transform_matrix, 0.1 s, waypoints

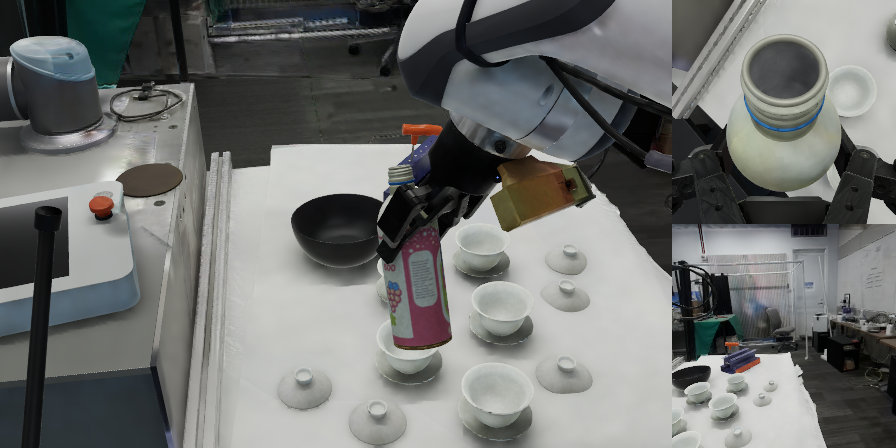R 406 175 267, 12 43 -90, 70 -67 -23, 66. Camera -253 203 732, 83 6 -55, 5 -100 -4
matrix: 0.700 0.703 0.123 0.406 0.602 -0.674 0.428 0.175 0.384 -0.226 -0.895 0.267; gripper: 0.066

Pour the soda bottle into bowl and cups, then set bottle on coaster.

matrix: 0.669 0.733 0.123 0.466 0.638 -0.651 0.411 0.238 0.381 -0.197 -0.903 0.288; gripper: 0.026
